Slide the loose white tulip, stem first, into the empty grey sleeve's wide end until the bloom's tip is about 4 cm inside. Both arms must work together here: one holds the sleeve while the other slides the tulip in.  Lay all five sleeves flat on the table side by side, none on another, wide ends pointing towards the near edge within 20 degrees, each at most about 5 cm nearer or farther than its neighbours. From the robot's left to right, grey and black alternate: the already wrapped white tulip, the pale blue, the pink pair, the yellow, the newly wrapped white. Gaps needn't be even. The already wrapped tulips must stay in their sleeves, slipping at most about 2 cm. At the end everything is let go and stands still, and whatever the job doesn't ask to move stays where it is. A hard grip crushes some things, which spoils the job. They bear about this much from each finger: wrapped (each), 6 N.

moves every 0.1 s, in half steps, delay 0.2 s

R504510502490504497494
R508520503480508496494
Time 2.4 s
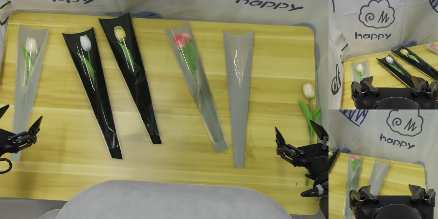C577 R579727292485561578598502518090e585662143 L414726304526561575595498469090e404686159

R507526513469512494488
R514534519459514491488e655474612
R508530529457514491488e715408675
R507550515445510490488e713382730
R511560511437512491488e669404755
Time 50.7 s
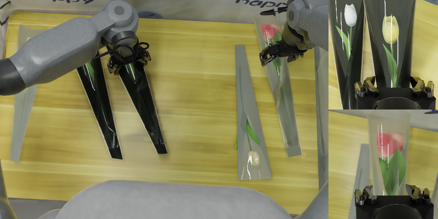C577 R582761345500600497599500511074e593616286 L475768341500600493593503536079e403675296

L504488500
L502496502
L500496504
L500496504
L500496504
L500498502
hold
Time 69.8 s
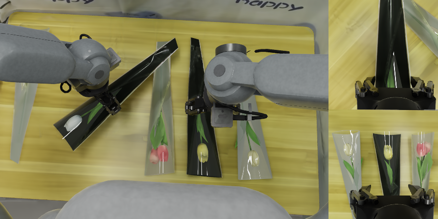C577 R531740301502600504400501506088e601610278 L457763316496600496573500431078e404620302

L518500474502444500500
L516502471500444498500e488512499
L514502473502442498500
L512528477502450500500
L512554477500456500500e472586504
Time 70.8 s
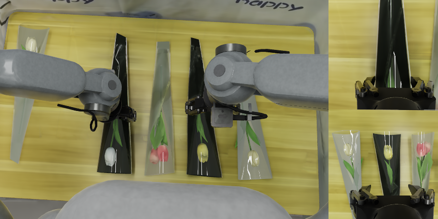C577 R531740301502600504400501506088e601610278 L464776304499600495600501500078e402636304

L500522498
L500510500498500498512
L498504502500500500512e492510495
L496502502500498500509e492510495
hold
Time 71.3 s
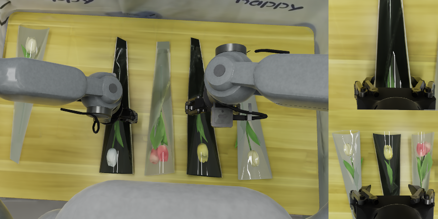C577 R531740301502600504400501506088e601610278 L464782305499600495600501500087e399645302

L496502500
hold
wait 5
L500478500
L500458500
L498424506e456476477
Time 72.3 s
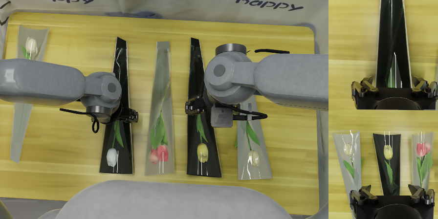C577 R531740301502600504400501506088e601610278 L463782304499600494600501501089e397645301

L493402509e441470467
L458424529
L423454546502504498500
L394482555
L392494559e440492447
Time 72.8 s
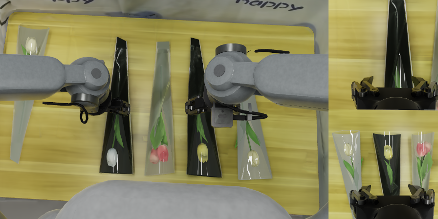C577 R531740301502600504400501506088e601610278 L456765308499600494600501500089e386639294

L390500559502500502500e448496450
L392500559
L391498561502500500500
L387498561502500500500
L387498561e495466490
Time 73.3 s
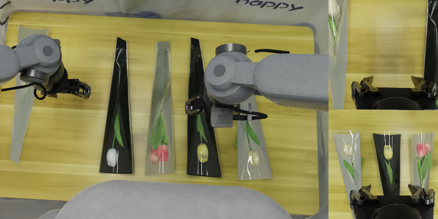C577 R531740301502600504400501506088e601610278 L426764322499600494600501498089e373634283

L387498561502500502500e530428524
L387496561
L386494559500502506500
L409498545e545460535
L427494538
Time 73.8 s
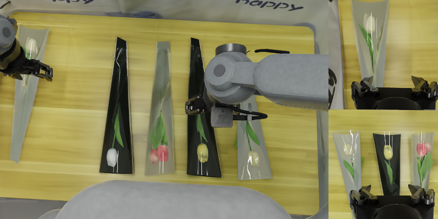C577 R531740301502600504400501506088e601610278 L403765334500600494600500496089e374626282

L462498521
L487498511
L504498504
L504498502
L502498502
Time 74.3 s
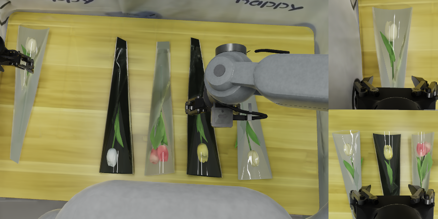C577 R531740301502600504400501506088e601610278 L391764340498600494600501497089e380621287

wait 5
L502516498
L502530496
L502556496502500498500e533518531
L500570500e543528541
L492566497
L492556499
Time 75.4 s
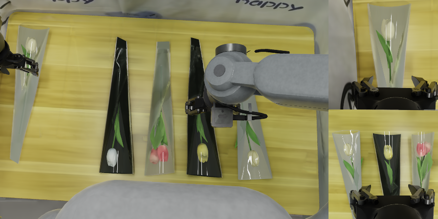C577 R531740301502600504400501506088e601610278 L393772339500600495600500496089e383624291

L496540504
L498528506e532512524
L499514508e528502520
L492504505
L494502502502498502488
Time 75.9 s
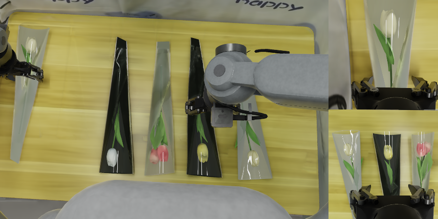C577 R531740301502600504400501506088e601610278 L393782339500600494600500496089e389630296

L496502502502500500488
L498502504502500500491
L496502504
L498502502
hold
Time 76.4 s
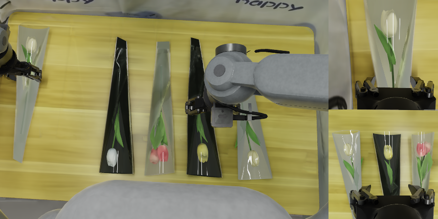C577 R531740301502600504400501506088e601610278 L392782339499600495600501496078e391630297

hold
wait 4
L500480500
L500460500
L500428502
L500410498e511418489
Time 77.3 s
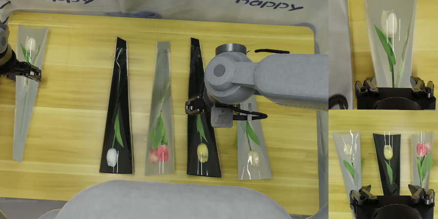C577 R531740301502600504400501506088e601610278 L392781339499600495600501496078e391628297

L502420500e522424494
L500438500
L500468496
L502486498
L500498496
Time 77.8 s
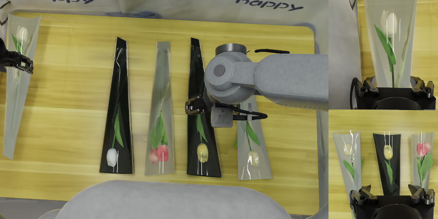C577 R531740301502600504400501506088e601610278 L392764340499600496600501496078e392614294

hold
L500496498
L500496498
hold
hold
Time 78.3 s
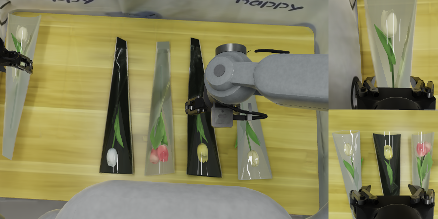C577 R531740301502600504400501506088e601610278 L392763339499600495600501496078e392613294

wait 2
L520500494500514500500
L541500491500526500500
L571500486500542498500
L587500483502552498500e558476525
L597500478502556498500e570474526
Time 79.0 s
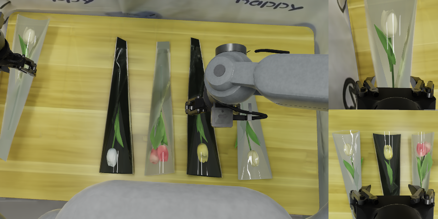C577 R531740301502600504400501506088e601610278 L396763338497600495598502483078e395612295

L594502472500558500500
L594502472498560498500
L600500476500560496500
L597500478500558498500
L594500474500558498500
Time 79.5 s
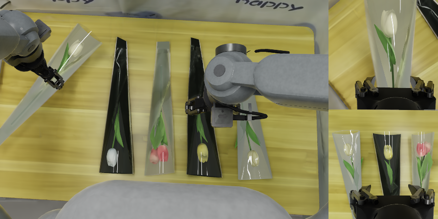C577 R531740301502600504400501506088e601610278 L418763333495600496576501436078e409607300

L582502475500560498500
L570502472500560498500e523500506
L554500476500560498500e502502502
L544502472498558496500
L526502474498556496500
